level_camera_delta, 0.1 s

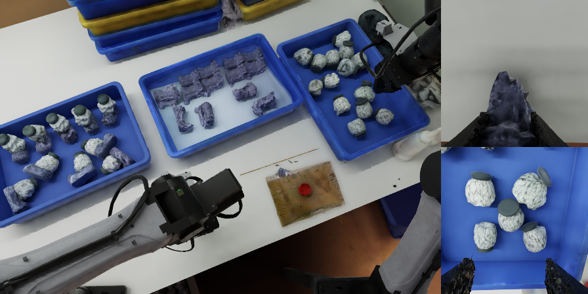R 380 548 355, 1 100 9, 91 -5 40, 55. L -60 632 54, -1 100 0, 94 1 34, 33. Camera 702, 0 94 35, 100 0 0

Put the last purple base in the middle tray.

R500486499503499499501 L502501500499500499494
